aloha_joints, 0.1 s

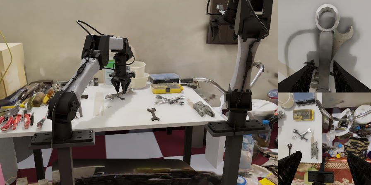R joints -15 78 98 -85 -7 -12, 272 -356 310, 44 2 -90, -2 -100 -3, 94. L joints -27 154 145 -76 -2 12, 475 79 24, 9 0 -100, -63 -78 -5, 41. Camera -845 166 456, 94 -13 -32, -14 -99 0
[-0.466, 2.687, 2.525, -1.325, -0.031, 0.209, 0.44, -0.253, 1.355, 1.709, -1.488, -0.124, -0.203, 1.00]

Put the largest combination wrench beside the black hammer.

[-0.466, 2.676, 2.505, -1.311, -0.031, 0.209, 0.44, -0.253, 1.355, 1.709, -1.488, -0.124, -0.203, 1.00]
